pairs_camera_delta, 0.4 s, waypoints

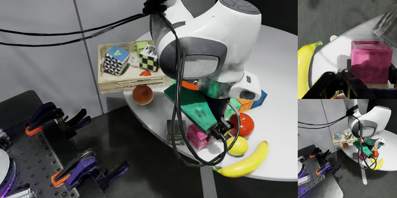R 153 91 569, 1 71 70, -51 -60 61, 51. Camera 519, -1 -71 -70

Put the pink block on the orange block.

position x=+17 y=-65 z=-39 rotation rx=-0.1 ry=+1.1 rz=+1.4 grip=-39
